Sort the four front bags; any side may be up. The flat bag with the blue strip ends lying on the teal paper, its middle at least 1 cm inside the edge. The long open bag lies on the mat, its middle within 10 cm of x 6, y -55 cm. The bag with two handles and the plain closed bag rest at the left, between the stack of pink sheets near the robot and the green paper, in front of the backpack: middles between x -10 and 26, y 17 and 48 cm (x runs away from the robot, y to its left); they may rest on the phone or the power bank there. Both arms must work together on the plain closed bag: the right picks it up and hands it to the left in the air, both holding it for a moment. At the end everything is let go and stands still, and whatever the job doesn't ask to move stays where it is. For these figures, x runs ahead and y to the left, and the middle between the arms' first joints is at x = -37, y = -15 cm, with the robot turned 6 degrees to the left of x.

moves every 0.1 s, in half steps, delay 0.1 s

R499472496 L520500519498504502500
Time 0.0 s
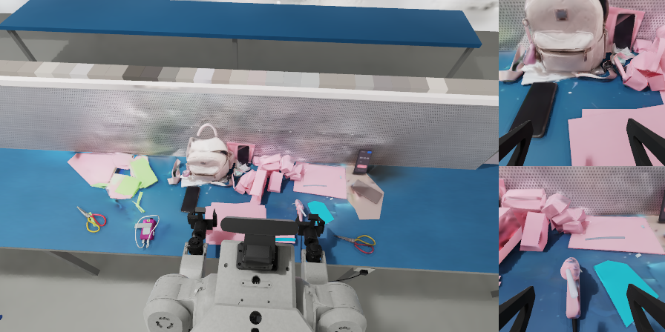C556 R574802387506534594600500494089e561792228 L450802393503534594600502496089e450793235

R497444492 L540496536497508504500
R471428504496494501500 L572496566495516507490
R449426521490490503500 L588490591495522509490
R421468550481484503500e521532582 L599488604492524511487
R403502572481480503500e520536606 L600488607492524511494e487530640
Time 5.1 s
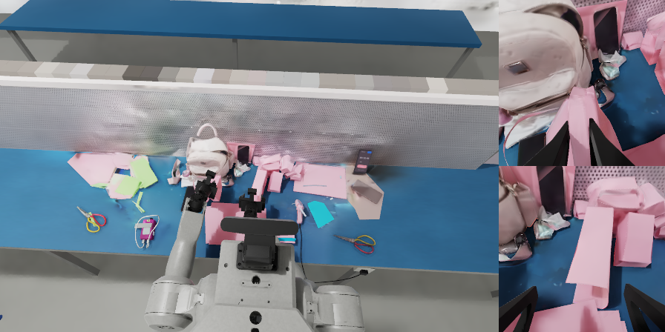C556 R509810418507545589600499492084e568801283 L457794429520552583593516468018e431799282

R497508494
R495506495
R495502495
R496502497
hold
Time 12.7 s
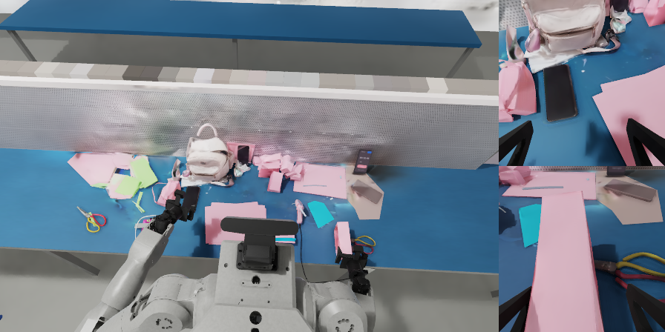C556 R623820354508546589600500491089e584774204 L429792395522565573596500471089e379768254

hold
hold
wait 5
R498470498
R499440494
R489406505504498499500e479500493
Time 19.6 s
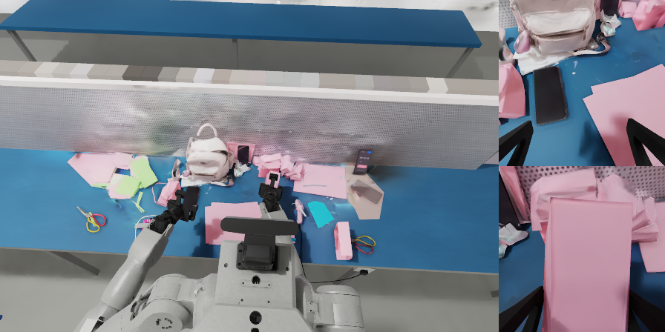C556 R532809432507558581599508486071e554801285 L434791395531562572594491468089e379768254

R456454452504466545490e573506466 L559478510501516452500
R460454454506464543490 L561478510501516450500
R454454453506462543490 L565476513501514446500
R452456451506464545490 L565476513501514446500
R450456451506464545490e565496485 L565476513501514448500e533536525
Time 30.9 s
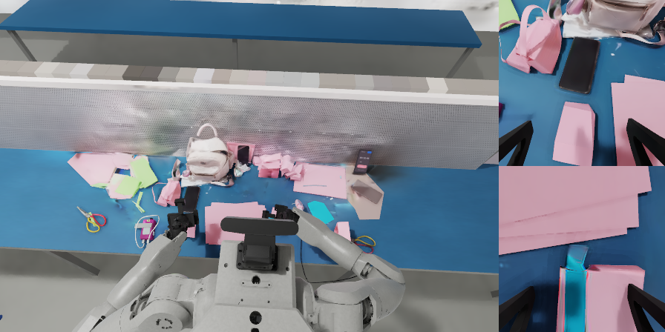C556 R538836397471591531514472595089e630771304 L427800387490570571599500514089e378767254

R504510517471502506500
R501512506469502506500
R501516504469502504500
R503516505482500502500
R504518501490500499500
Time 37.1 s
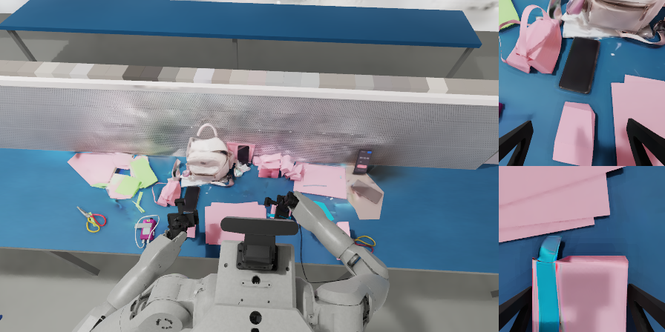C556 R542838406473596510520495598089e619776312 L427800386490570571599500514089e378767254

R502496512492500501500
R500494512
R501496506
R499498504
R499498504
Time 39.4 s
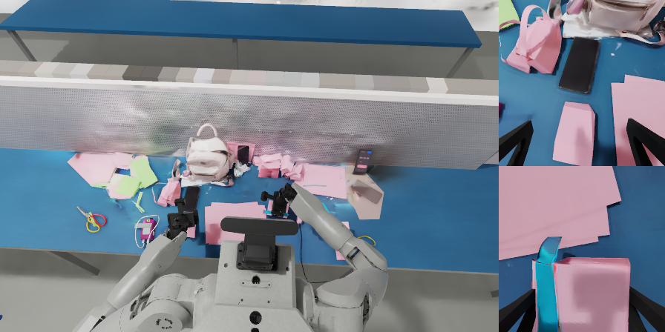C556 R535823406471596505520501598079e619773318 L427800386490570571599500514089e378767254

R490462503e493502507
R494490499
R501508496
R501510494
R500508498
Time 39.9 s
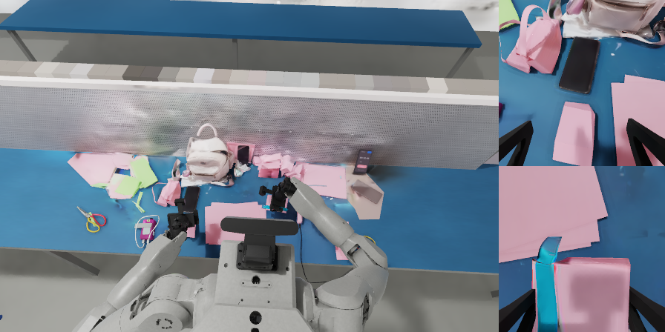C556 R534813407471596506519499598079e619771321 L427800386490570571599500514089e378767254

R500506498
R500504498
hold
hold
hold
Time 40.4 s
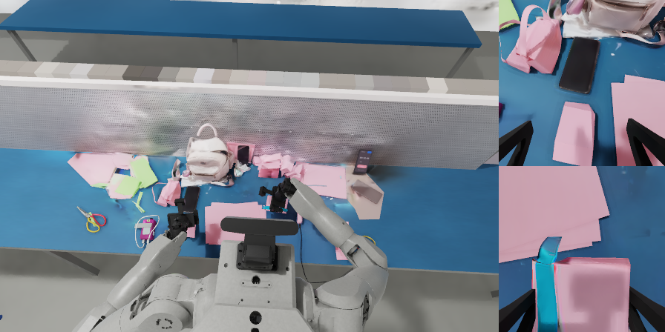C556 R534814407472596506519500598079e619771320 L427800386490570571599500514089e378767254

hold
R502472500501502508490
R506444501504504517490
R512402502506508529490
R520376503510508534490
R551386499510510532490
R575406496508512529490e533508436
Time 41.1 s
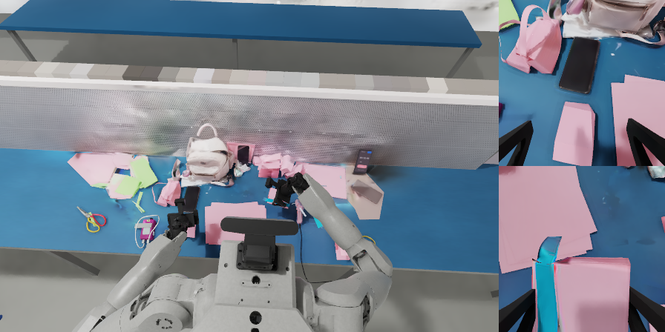C556 R536794408453587513525499597079e623771315 L427800386490570571599500514089e378767254

R608452493502514516490e541498433
R624486493497514506490
R633504490494514499490
R638506497496514499490
R641506501498514498490
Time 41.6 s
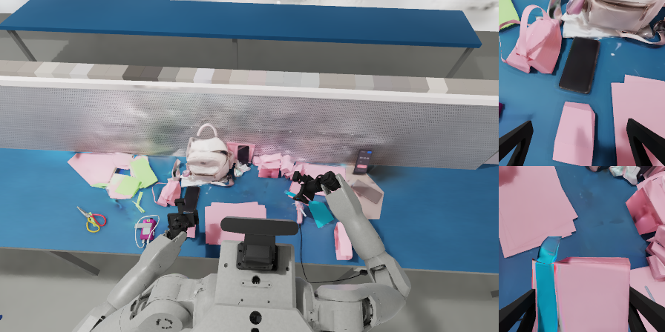C556 R562782408446582522537499593079e633769301 L427800386490570571599500514089e378767254

R639510499498514498490
R630530496498516500490
R626552497496518497490
R590596494488514486490
R559622494481508475490
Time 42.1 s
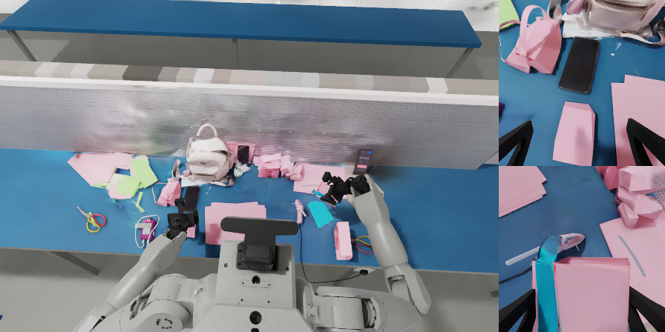C556 R596788409453583528550499587079e642763290 L427800386490570571599500514089e378767254

R521632495481504473490
R506620503485504476490
R500604512491506479490
R498598514492504483490
R499584510497502492490
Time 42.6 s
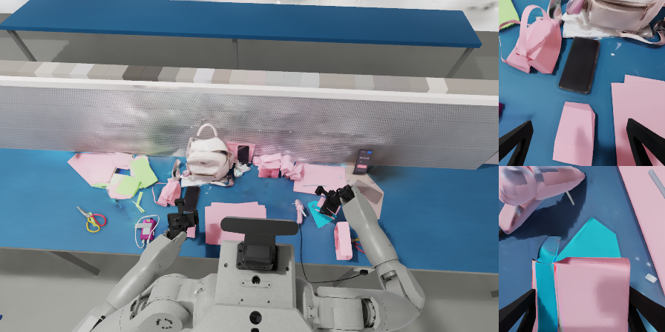C556 R600824407475595516553500585079e638767292 L427800386490570571599500514089e378767254

R497572508
R499548506
R500534502
R500516502
R502504502
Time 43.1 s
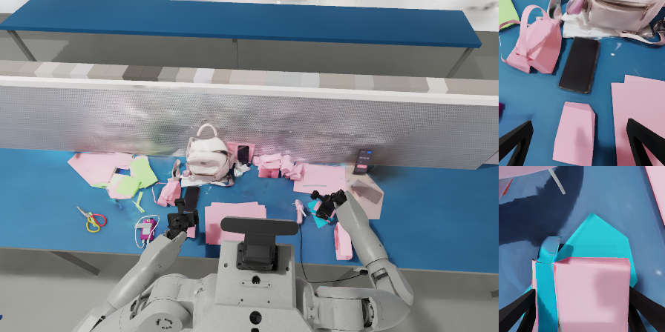C556 R600835408475596516554500584079e633771294 L427800386490570571599500514089e378767254

R502498502
hold
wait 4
R500498500500500500514
R500500500500500500513
R500500500500500500512
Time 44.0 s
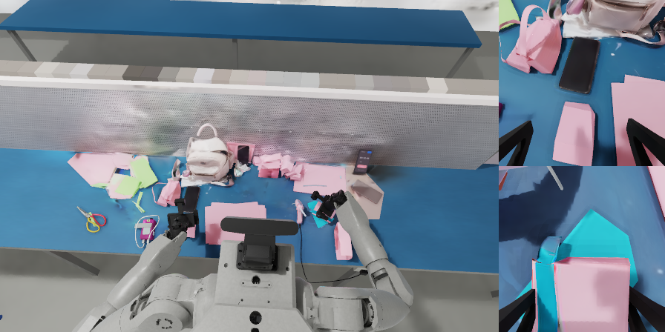C556 R600835408475596516554500584083e633771294 L427800386490570571599500514089e378767254

hold
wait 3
R500478500
R500454500
R504438499502502502500
R509430495
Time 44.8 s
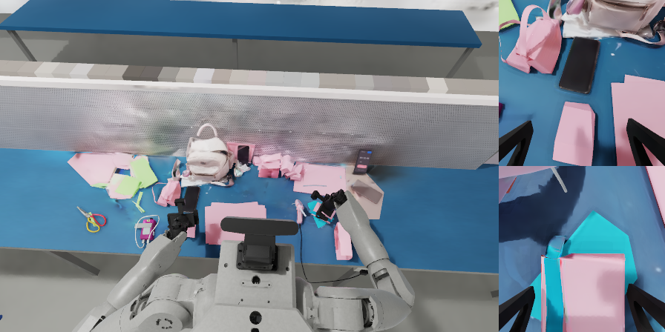C556 R599832408475596516554500584089e635770293 L427800386490570571599500514089e378767254

R524406485509508511500
R530388470515514522500
R543388439519518527500
R542396413520520531500e515498361
R543416375524536530500e476526305
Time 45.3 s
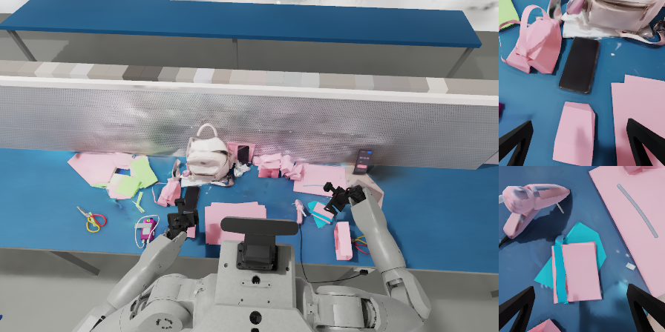C556 R606807406466590529560497580089e641765284 L427800386490570571599500514089e378767254

R546426341530554530500e427554252
R554438301536570531500e373572202
R565448263540584532500e315580156
R582460227544600532500e248580118
R599468189546616535500e177570090
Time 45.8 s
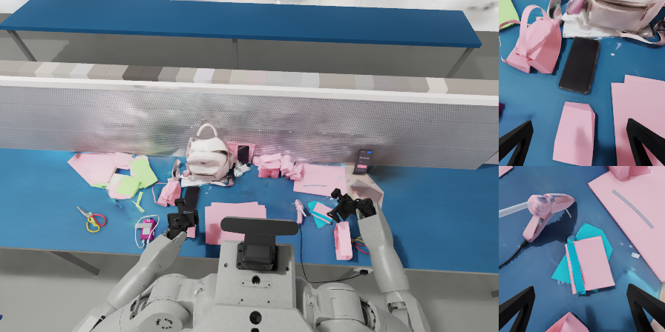C556 R606801396461582542570497572089e636771266 L427800386490570571599500514089e378767254

R610490158548628531500e110552079
R622512129551640529500e045526078
R626530126549644525500e020502103
R633548123548648521500e000478127
R632546143542642516500e035462155
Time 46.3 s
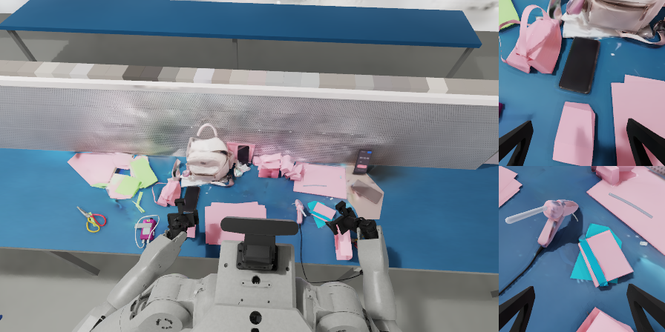C556 R604801383460572557581499558089e617782246 L427800386490570571599500514089e378767254

R630544158537634513500e069448182
R627542178531624510500e108436210
R620538198525614509500e144428237
R613534221519604507500e185422267
R601530247516592504500e225422299
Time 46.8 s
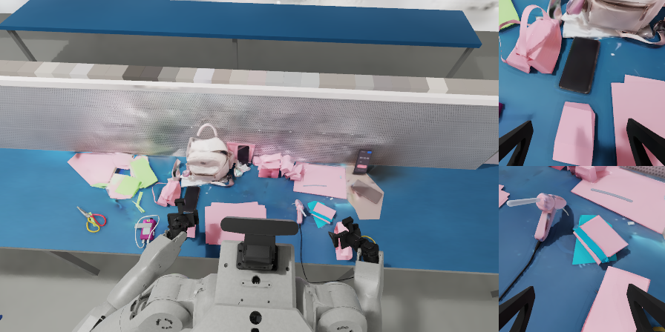C556 R609804369470563572592500539089e593786228 L427800386490570571599500514089e378767254

R589524278512580504500e265424330
R574518310508566501500e307430364
R559514347504552501500e349440396
R540510386502538500500e391452428
R520508428500522500500e433468457
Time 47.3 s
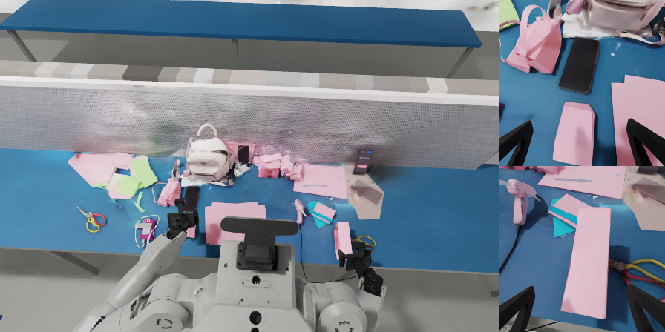C556 R619807346493558581600500508089e569781209 L427800386490570571599500514089e378767254

R502506472498506502500
hold
R499494506
R499496504
hold
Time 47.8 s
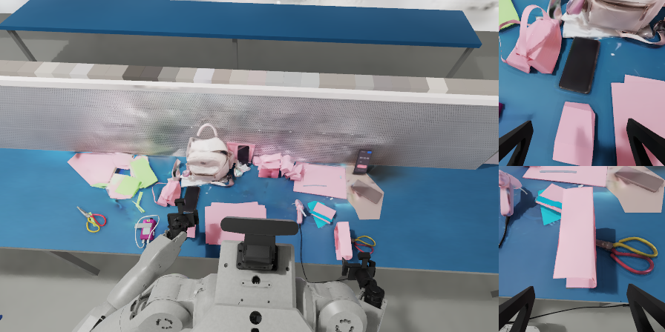C556 R621808338499558581600499501089e561777204 L427800386490570571599500514089e378767254

hold
R497520524502500500500
R494544544504500499500
R490550559
R498548556
R503536553
R503530549
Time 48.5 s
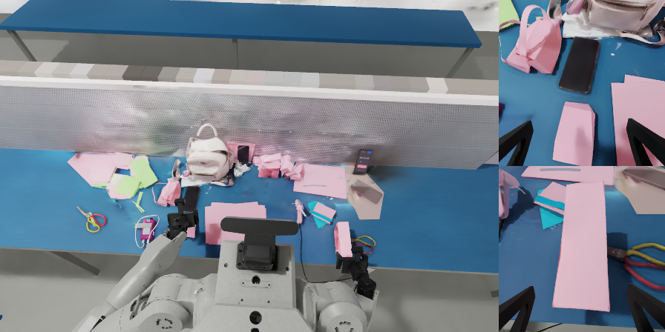C556 R619817348498557582600500502089e562783211 L427800386490570571599500514089e378767254

R502516531502500500460
R503508510500500500460e514502504
R502502500500500498460e511496495
R503504496498500498460
R501504496498500500460
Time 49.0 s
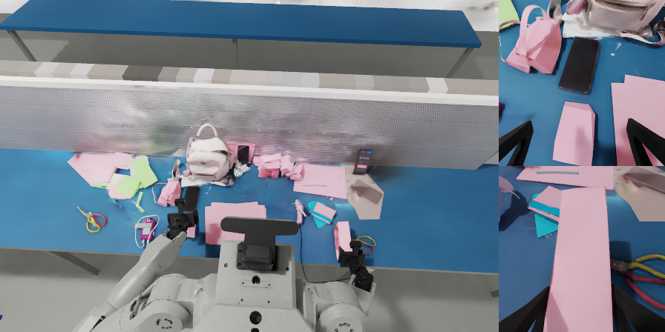C556 R619819355499556583600499502056e565786216 L427800386490570571599500514089e378767254

R501504496498500500460
R501502496
R496478497500492500490
R494452499498484500490
R492458501496464497490
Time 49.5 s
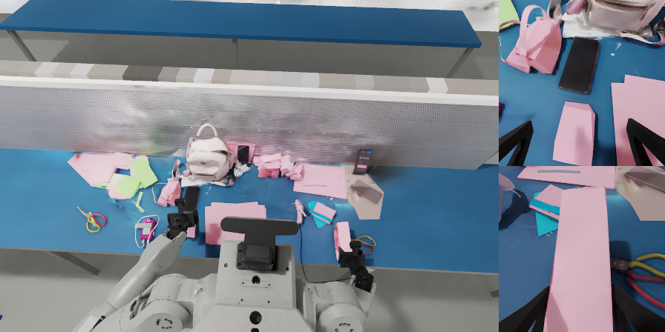C556 R618818354496556582600500505056e568785215 L427800386490570571599500514089e378767254

R497474504497450495490
R496492501497438495490
R496500499493432495490e647468516
R492500499493426495490e651466533
R494500501495422495490e653464547
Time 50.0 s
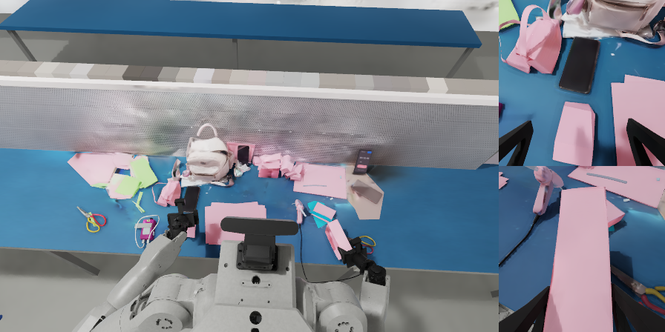C556 R615813354466558573591500542056e591780215 L427800386490570571599500514089e378767254

R497514504495432495490e630472552
R497526506497442495490e606478555
R501528508499464496490e563490541
R507524509498488498490
R503514505
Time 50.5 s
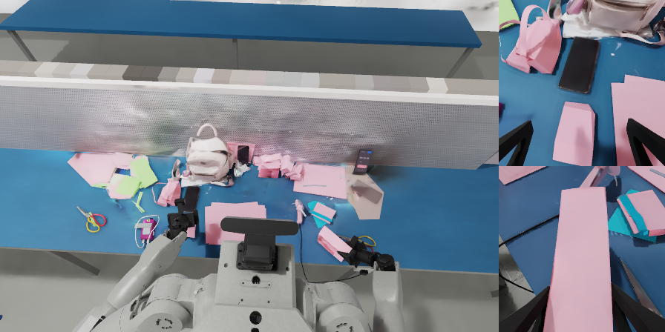C556 R614818354441562552566500575056e613775223 L427800386490570571599500514089e378767254

R499510504
R500504502
hold
R501498504
R501498504
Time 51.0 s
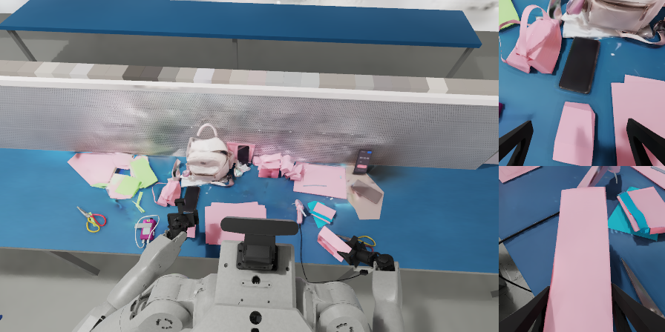C556 R614820354441562551566501575056e612775223 L427800386490570571599500514089e378767254

R501498504
hold
hold
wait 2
R500500500500500500535
R500500500500500500535
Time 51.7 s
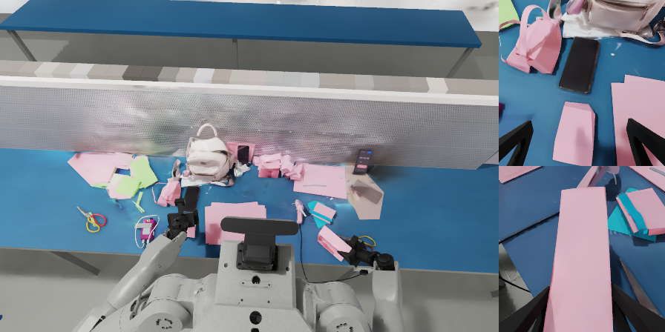C556 R614819354441562552566500575057e612775224 L427800386490570571599500514089e378767254

R500500500500500500531
R500500500500500500511
hold
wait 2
R512478489
R523458479
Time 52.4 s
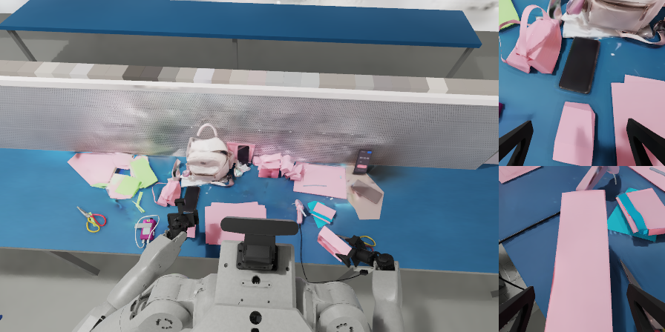C556 R614819354441562552566500575089e613775223 L427800386490570571599500514089e378767254

R534430470
R531416462
R527418465e501484478
R522428471e494494487
R508460485
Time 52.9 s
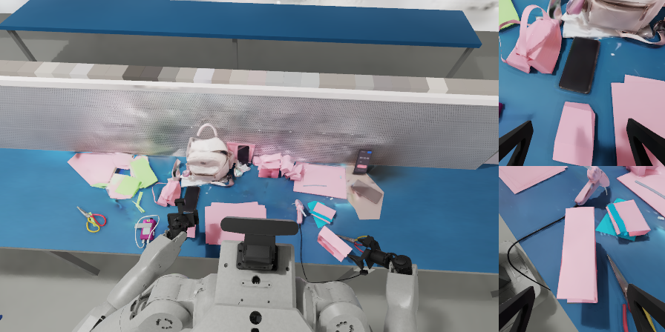C556 R623801348442562552566499575089e615771219 L427800386490570571599500514089e378767254

R497490494
R494502497
R496502497
hold
hold
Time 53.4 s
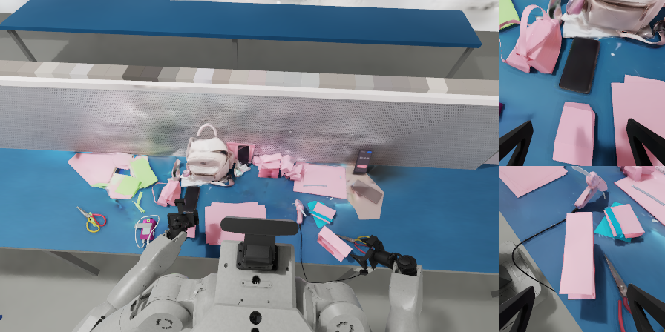C556 R624798347442562553566499575089e614771219 L427800386490570571599500514089e378767254

hold
hold
hold
hold
hold
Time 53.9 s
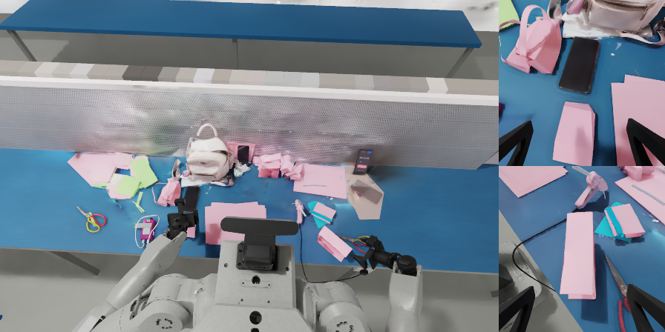C556 R623798347442562552566499575089e614771219 L427800386490570571599500514089e378767254

hold
hold
hold
hold
hold
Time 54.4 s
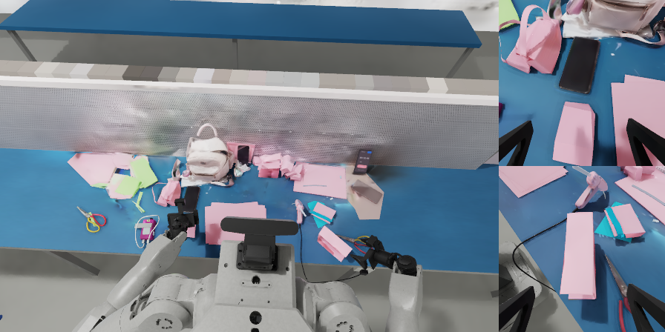C556 R623798347442562552566499575089e614771219 L427800386490570571599500514089e378767254

done
